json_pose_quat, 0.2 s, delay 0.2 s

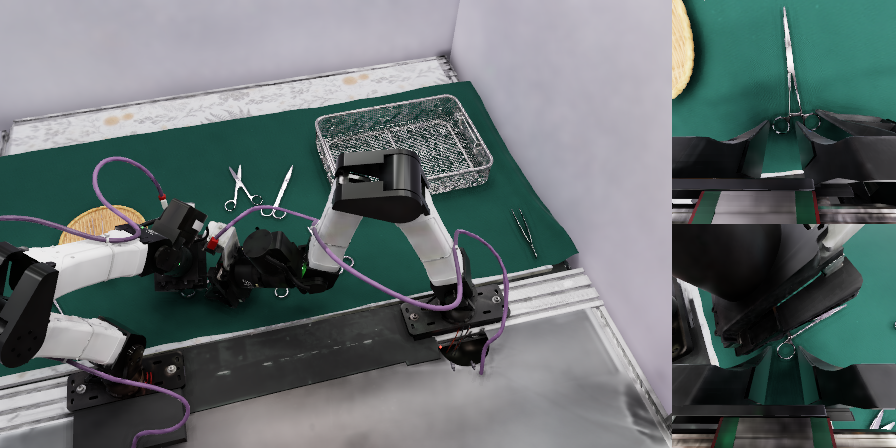R 163 135 18, 44 82 -36, 88 -47 0, 41. L 175 183 18, 49 -7 -87, -15 -99 0, 43. Camera -510 49 1008, 60 -14 -78, -23 -97 0
{"right": {"position": [0.163, 0.135, 0.018], "rotation": [0.291, -0.706, -0.424, -0.487], "gripper": 0.041}, "left": {"position": [0.175, 0.183, 0.018], "rotation": [0.019, 0.964, -0.072, 0.257], "gripper": 0.043}}

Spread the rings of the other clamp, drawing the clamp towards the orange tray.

{"right": {"position": [0.164, 0.132, 0.015], "rotation": [0.285, -0.712, -0.422, -0.484], "gripper": 0.000}, "left": {"position": [0.172, 0.184, 0.015], "rotation": [0.017, 0.965, -0.073, 0.251], "gripper": 0.039}}
